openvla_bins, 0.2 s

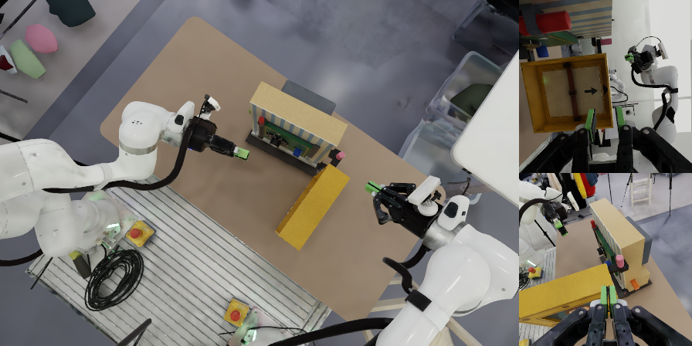R 281 36 856, -61 -49 63, 75 -62 25, 0. L -43 -51 955, 94 35 -4, 1 -12 -99, 27. Camera 1267, 0 -14 -99

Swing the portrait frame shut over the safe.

124 141 121 115 135 144 1 111 115 130 128 128 128 84
